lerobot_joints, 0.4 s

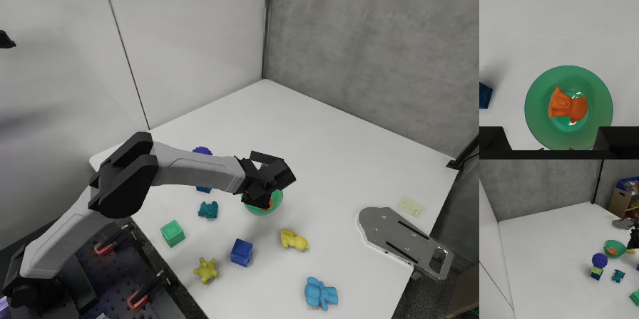R joints -23 143 112 -33 -37 -42, 531 -138 132, 55 41 -72, 50 -86 -11, 29. Camera 168 -418 741, 52 50 -69, 70 -71 1
{"j1.pos": -22.7, "j2.pos": 143.2, "j3.pos": 112.4, "j4.pos": -33.1, "j5.pos": -36.5, "j6.pos": -41.5, "grip.pos": 39}

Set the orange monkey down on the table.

{"j1.pos": -24.9, "j2.pos": 154.2, "j3.pos": 122.5, "j4.pos": -30.9, "j5.pos": -53.2, "j6.pos": -51.3, "grip.pos": 41}
